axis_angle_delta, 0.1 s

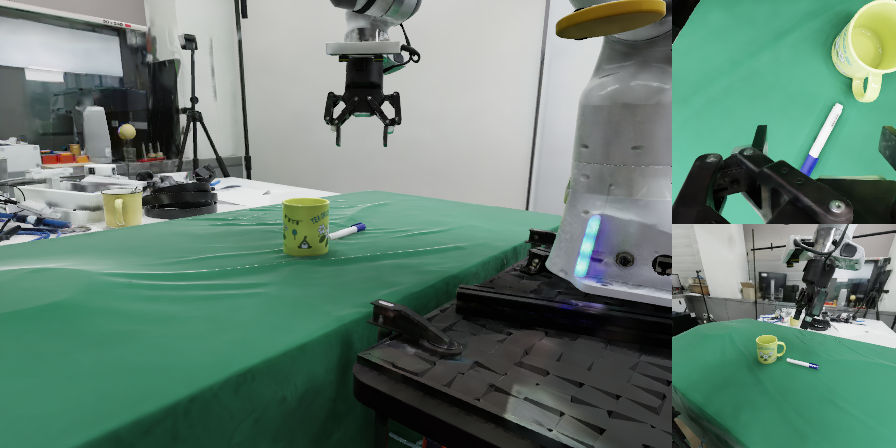R 457 -70 193, -16 23 -96, 84 54 -1, 84. Camera -111 648 236, 65 -73 -21, -75 -66 1

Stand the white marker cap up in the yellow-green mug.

position: 2.2 -1.0 -3.0; rotation: 0.00 0.00 -1.00 11.4
